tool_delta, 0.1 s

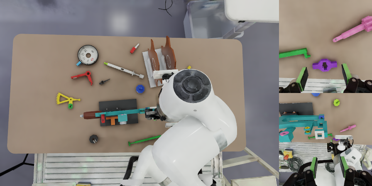R 126 688 -24, 2 98 -20, 100 0 9, 48. L 209 1000 -170, 0 100 0, 99 0 14, 69. Camera 1020, 6 99 8, 100 -6 0

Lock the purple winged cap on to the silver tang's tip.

R500500500500500500501 L500500504500500500501
